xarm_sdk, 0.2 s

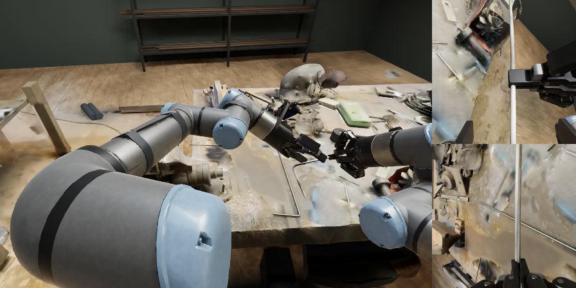R 466 -371 247, 70 9 -71, -70 -10 -70, 6. L 461 -312 242, -40 -77 -50, -70 -10 71, 88. Camera 5 60 712, 77 -13 -62, -17 -99 0
right.set_servo_cartesian([465.5, -371.1, 246.9, -135.4, -0.2, -82.0])
right.set_gripper_position(56)
left.set_servo_cartesian([461.2, -312.2, 241.8, 125.4, -29.9, -46.7])
left.set_gripper_position(850)

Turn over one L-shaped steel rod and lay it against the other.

right.set_servo_cartesian([465.5, -371.1, 246.9, -135.5, -0.2, -82.1])
right.set_gripper_position(0)
left.set_servo_cartesian([461.2, -312.2, 241.8, 125.3, -29.9, -46.8])
left.set_gripper_position(462)
